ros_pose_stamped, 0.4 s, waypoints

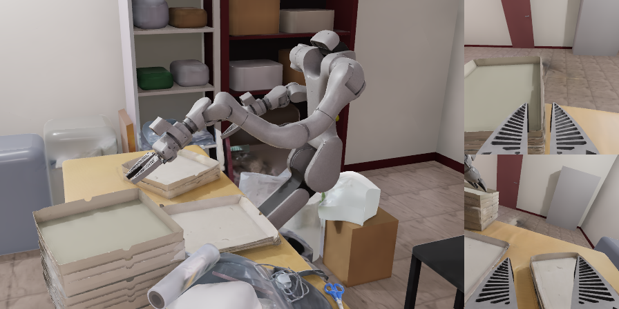R 366 -254 295, 93 1 -37, 12 -95 28, 119. L 809 205 308, 82 18 -55, 18 -98 -5, 43. Camera 1007 1685 919, -33 -88 -34, -94 35 0
right_pose: {position: {x: 0.3663, y: -0.2539, z: 0.2954}, orientation: {x: 0.816, y: 0.130, z: 0.557, w: 0.083}}
right_gripper: {position: 0.1192}
left_pose: {position: {x: 0.8088, y: 0.2055, z: 0.3078}, orientation: {x: -0.878, y: -0.070, z: -0.470, w: 0.065}}
left_gripper: {position: 0.0432}

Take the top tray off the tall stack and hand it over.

left_pose: {position: {x: 0.8265, y: 0.2117, z: 0.3083}, orientation: {x: -0.875, y: -0.071, z: -0.473, w: 0.068}}
left_gripper: {position: 0.0440}
